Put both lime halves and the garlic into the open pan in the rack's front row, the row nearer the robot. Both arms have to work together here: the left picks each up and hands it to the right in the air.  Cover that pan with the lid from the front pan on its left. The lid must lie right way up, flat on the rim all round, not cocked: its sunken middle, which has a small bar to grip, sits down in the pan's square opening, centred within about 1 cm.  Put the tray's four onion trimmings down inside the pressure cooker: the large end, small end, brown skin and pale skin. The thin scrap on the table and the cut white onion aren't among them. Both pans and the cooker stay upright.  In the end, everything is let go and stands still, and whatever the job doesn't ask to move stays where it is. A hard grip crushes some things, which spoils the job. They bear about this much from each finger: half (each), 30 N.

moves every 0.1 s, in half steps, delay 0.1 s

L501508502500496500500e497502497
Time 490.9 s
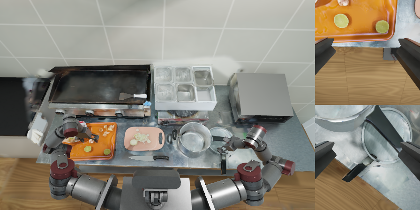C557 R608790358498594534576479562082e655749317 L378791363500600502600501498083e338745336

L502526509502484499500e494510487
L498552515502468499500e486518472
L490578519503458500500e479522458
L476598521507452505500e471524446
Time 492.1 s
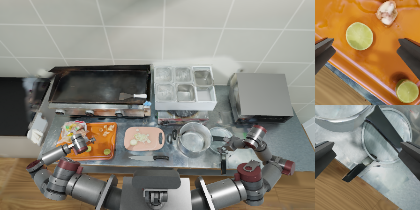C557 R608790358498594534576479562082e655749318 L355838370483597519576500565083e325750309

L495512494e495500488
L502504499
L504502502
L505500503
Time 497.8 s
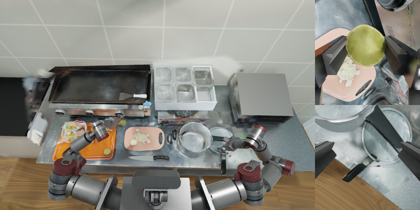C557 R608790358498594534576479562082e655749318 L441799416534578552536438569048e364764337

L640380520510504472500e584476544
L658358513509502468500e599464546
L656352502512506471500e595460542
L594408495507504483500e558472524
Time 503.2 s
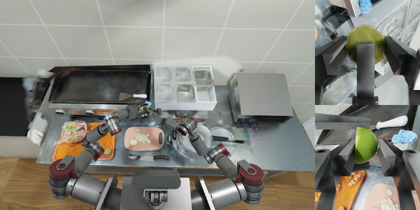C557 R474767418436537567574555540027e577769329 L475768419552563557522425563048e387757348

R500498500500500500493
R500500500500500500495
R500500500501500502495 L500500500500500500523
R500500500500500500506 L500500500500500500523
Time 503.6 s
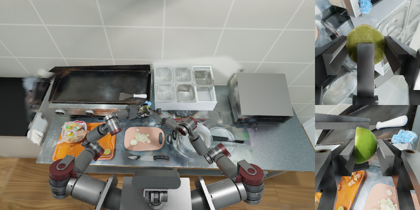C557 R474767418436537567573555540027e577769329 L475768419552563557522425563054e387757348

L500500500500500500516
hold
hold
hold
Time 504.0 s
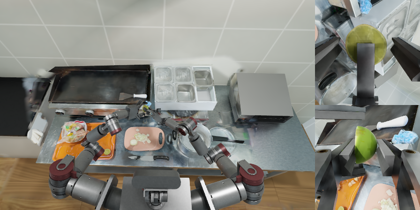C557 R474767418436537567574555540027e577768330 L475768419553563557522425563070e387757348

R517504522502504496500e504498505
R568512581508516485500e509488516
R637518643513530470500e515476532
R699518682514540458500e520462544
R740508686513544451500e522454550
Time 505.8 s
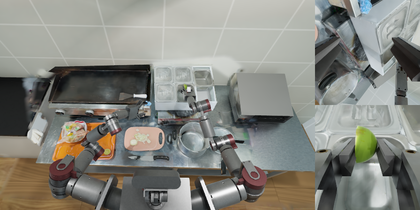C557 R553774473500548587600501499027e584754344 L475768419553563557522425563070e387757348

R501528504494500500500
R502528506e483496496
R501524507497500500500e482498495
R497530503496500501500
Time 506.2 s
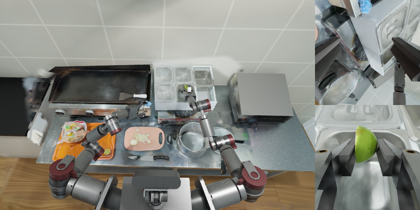C557 R555779475501551586600500499027e583753344 L475768419553563557522425563070e387757348

R498528504496500501500
R500528503496500501500
R500526506496500501500
R500526506494500500500
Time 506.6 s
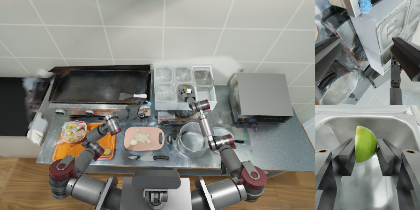C557 R555786476501554584600500498027e582752344 L475768419553563557522425563070e387757348

R500524506
R500524506497500500500e486492499
R501528504496500501500e487490501
R497528503
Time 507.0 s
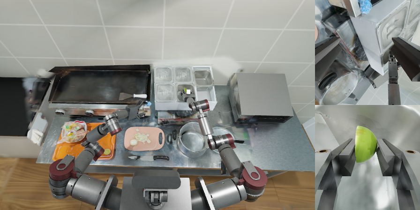C557 R556792477501557582600500498027e580750345 L475768419553563557522425563070e387757348

R498526504496500501500
R501526504494500500500
R501510504497500500514
R500500503500500500512
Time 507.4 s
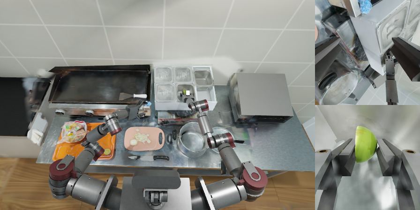C557 R555797477501559581600500499029e579748346 L475768419553563557522425563070e387757348

R498500501500500500508
hold
R500474497506500500500
R499448493508500501500
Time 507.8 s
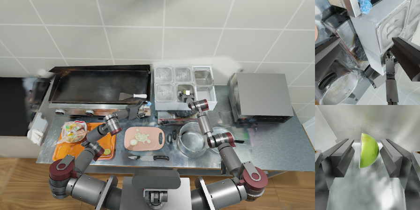C557 R555793478501557582600501499037e580749346 L475768419553563557522425563070e387757348

R501446489508500501500
R501446489508500501500
R501448489507500499500e485516483
R499444490509500498500e483512483
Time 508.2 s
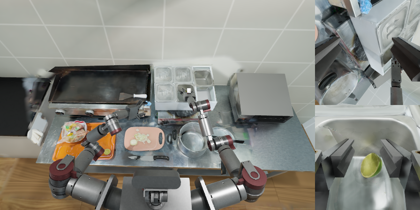C557 R556781476501552586600500499037e580753343 L475768419553563557522425563070e387757348

R496446490508500501518
R498446491508500501518
R499468496506500500512
R497492497
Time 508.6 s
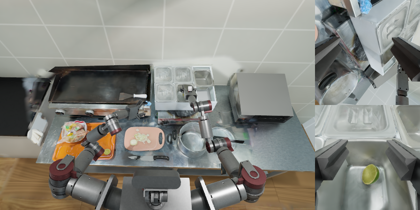C557 R555770474501546589600501498055e578754341 L475768419553563557522425563070e387757348

hold
hold
hold
L477524501498498507500e490504498
L414590509498494525500e458518486
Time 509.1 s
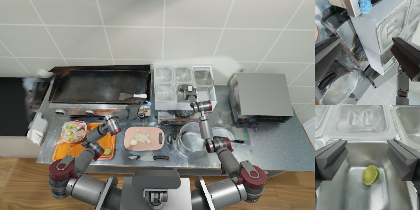C557 R555771474501546589600501498055e578755341 L473769419551564557522426563070e384758347

L330670506494488548500e416536465
L249730484488486569500e383542443
L331648481491492545500e423526461
L302650453487494552500e413518449
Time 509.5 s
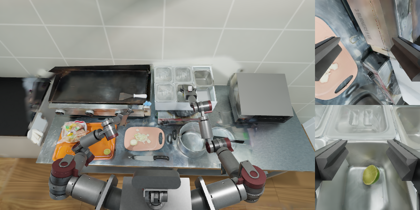C557 R555771474501547589600501498055e578755341 L436804417521581556542441569070e368763339

L217686411479500577500e382512426
L291630428484498554500e414506445
L300596415483502550500e420494445
L261596385476508564500e408484435
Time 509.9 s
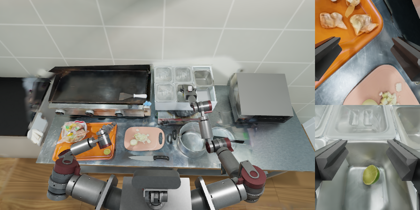C557 R555771474501547589600501498055e578755341 L393830403487587547562470572070e351764328

L259582377475506562500e411478435
L351540418483506539500e445482458
L437514465493502517500e477490483
L485502492
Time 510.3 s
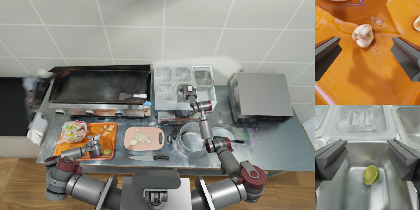C557 R555771474501547589600501498055e578755341 L359841385462585536570501572070e339762319

hold
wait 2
L495510504500500500493
L491518508499500498493
L488520511499500498488
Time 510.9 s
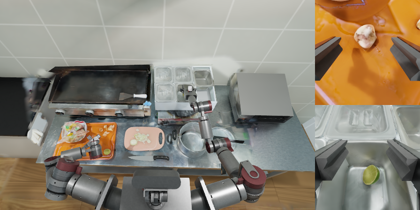C557 R555771474501547589600501498055e578755341 L359843386462585537570500572064e339761319

L488520511500500500492
L488522511500500500495
L488522511
L488522511
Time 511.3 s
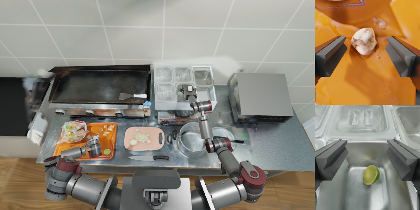C557 R555771474501547589600501498055e578755341 L356847388463585537569500572057e338761319

L488520511
L494512505500502500493
L498504501500502500493
L500500500498500501486
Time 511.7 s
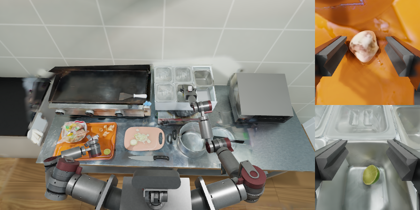C557 R555771474501547589600501498055e578755341 L355850390463585537570500572051e338761319

L500500500500500500486
L500500500500500500486
L500500500500500500486
L500500500500500500493
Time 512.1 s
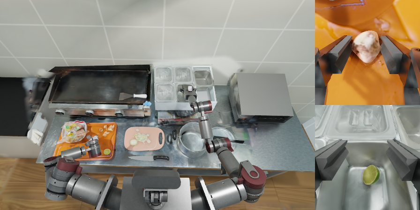C557 R555771474501547589600501498055e578755341 L354850389462585537570500571041e338761319

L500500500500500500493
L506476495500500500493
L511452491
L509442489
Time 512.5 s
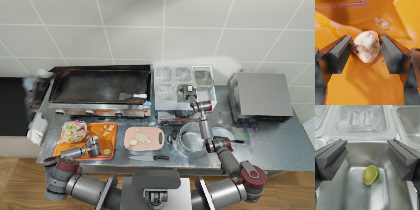C557 R555771474501547589600501498055e578755341 L356846388462585536570501571041e338761319

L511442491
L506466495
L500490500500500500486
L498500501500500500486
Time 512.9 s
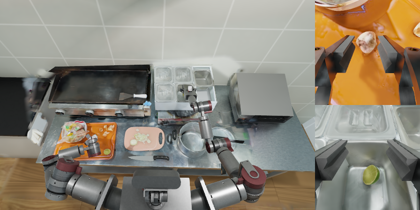C557 R555771474501547589600501498055e578755341 L357839386462585536570501571031e337759320

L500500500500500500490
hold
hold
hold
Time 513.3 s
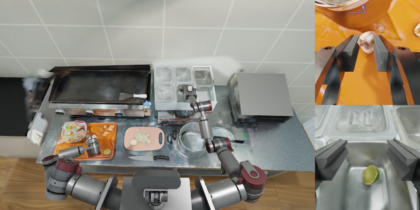C557 R555771474501547589600501498055e578755341 L357839386462585536570501571021e337759320

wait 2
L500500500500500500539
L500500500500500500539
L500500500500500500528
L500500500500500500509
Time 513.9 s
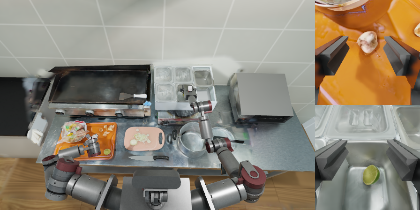C557 R555771474501547589600501498055e578755341 L357839386462585536570501571059e337759320

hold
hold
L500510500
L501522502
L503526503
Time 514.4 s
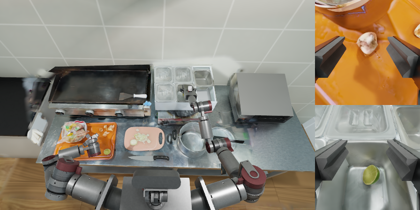C557 R555771474501547589600501498055e578755341 L357840387462585537570500571060e337759320

L503526503
L498526504
L495526507
L492524507
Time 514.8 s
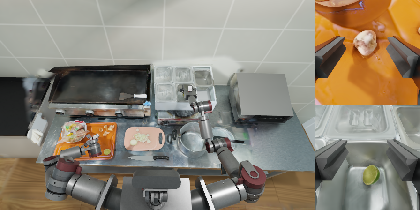C557 R555771474501547589600501498055e578755341 L356845389462585537570500571060e338760320

L491522508
L489522509
L489522509
L495514504501500502461
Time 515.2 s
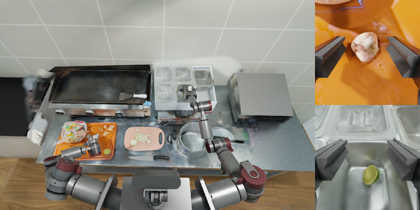C557 R555771474501547589600501498055e578755341 L354849391462585537570500572060e338761319

L500504500501500502461
L502502499500500500472
L500502500500500500481
L500500500500500500481
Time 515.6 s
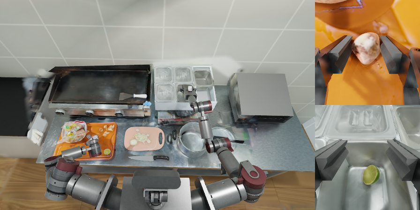C557 R555771474501547589600501498055e578755341 L354850391462585537570500572040e339761319

L502500499500500500481
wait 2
L505476496
L509452489
L511444488
L511442491
L507464496
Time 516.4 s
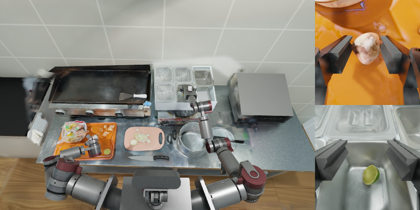C557 R555771474501547589600501498055e578755341 L357840387462585537570501571040e338760320

L501488502
hold
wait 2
L532498515502498490490e509504508
L617488554505496463490e535514528
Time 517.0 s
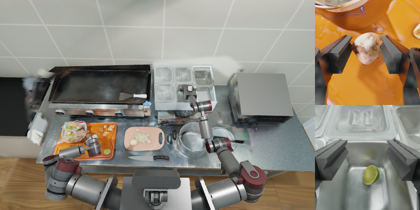C557 R555771474501547589600501498055e578755341 L358839388463585537570499572040e341760323

L730456599509496431490e567522553
L829396626512500404490e599522573
L720416581510502438490e566512548
L738368571509506431490e577502552
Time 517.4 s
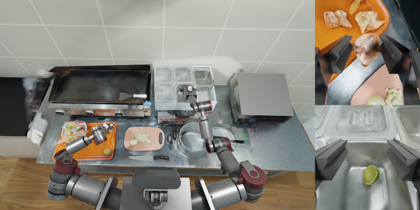C557 R555771474501547589600501498055e578755341 L408825409509590543558461571040e354763332

L821282572508512403490e606494566
L728328547509512431490e578492549
L689320518505514439490e571486539
L697288503502516432490e581480541
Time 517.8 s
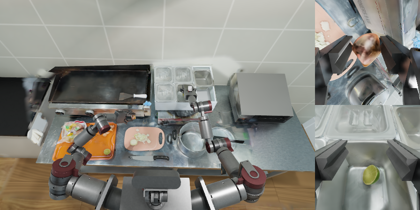C557 R555771474501547589600501498055e578755341 L455791418555572543534434567040e369762342

L658316495505516445490e567480534
L563422493503508479490e527492513
L513484497
hold
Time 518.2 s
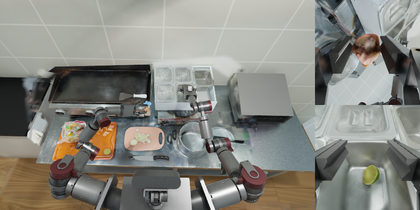C557 R555771474501547589600501498055e578755341 L475768417573556540522426563040e377760346

hold
hold
R482502492500496503500e499506496
R433506466499490514500e491522481
R371510429498482525500e480538462
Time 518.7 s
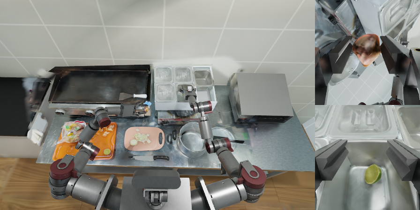C557 R550771471496546589600505502055e577757338 L475768417573556540522426563040e377760346

R317512389495472534500e472552444
R286504350492464542500e468558430
R282488319490458546500e467558420
R296474301489458545500e470552417
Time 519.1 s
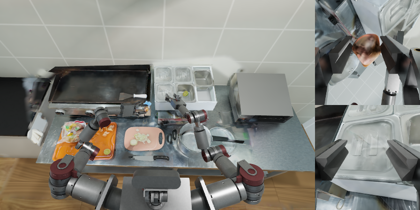C557 R509769443462544581591533525055e572767327 L475768417573556540522426563040e377760346

R331462308487462540500e475542423
R376460337491468532500e479530436
R429472398494480521500e487518458
R473492457497492508500e495508483
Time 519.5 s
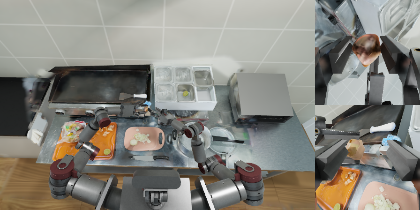C557 R482762410436537567573554541055e567773315 L475768417573556540522426563040e377760346

R495500491
hold
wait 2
R489506512e497496505
R467518535e493486519
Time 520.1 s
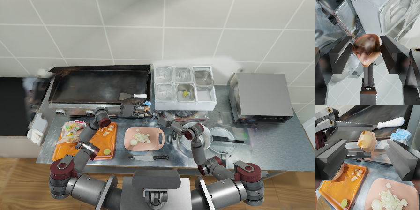C557 R481763410435537567573555541055e567773315 L475768417573556540522426563040e377760346

R451526551e491478529
R459520541e493480525
R482506519e496490514
R497498505
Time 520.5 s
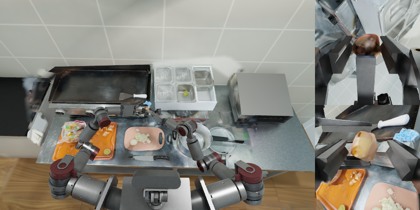C557 R473767418435537566573555541055e566771318 L475768417573556540522426563040e377760346

hold
hold
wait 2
R500500500500500500493
R500500500500500500493
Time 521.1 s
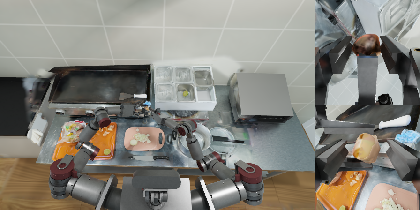C557 R473767418435537566573555541053e566770318 L475768417573556540522426563040e377760346

R500498500500500500486
R500500500500500500486e511500509
R500500500500500500486e511500509
R501500502502500499486
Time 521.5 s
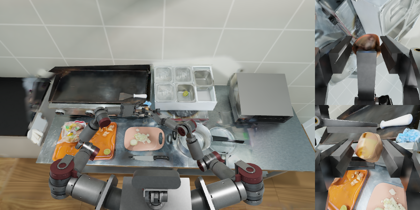C557 R473767417435537566573555541035e566770319 L475768417573556540523426563040e377760346

R499500498500500500486
R499500498500500500486
R500500500500500500493
R500500500500500500493 L500500500500500500531
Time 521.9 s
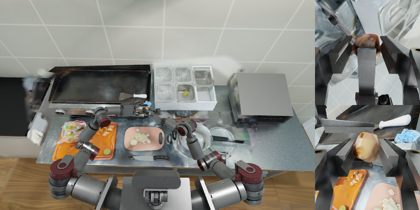C557 R473767417435537566573555541032e566770319 L475768417573556540522426563040e377760346

R500500500500500500493 L500500500500500500531
L500500500500500500525
L501500502500500500507
hold
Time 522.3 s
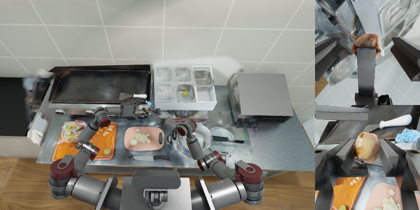C557 R473767417435537566573555541032e567770320 L475768417573556540522426563070e377760346

hold
hold
R529510527503504492490e508496512
R608532599510512470490e534486542
R710544675516522449490e566470578
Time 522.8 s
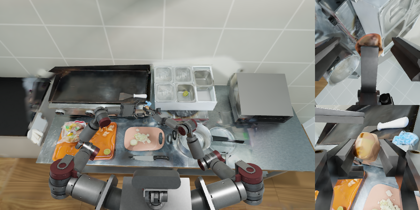C557 R481770425440540569579547541032e570769324 L475768417573556540522426563070e377759346

R794530710515530439490e590454597
R696506629510520462490e560468559
R698488608505520466490e559462552
R734488609504520459490e567454555
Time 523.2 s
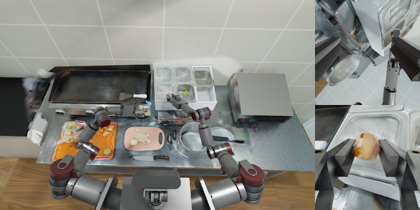C557 R526775456467551580594513530032e583762337 L475768417573556540522426563070e377759346

R706476586503520470490e562460544
R587486533501508489490e527482519
R519494507
hold
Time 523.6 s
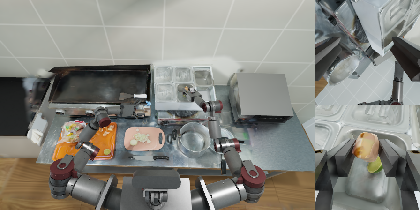C557 R553772468482553583598500522032e591757343 L475768417573556540522426563070e377759346

hold
hold
R493510504500494500490
R485520508500486500490
R488524508498486501490
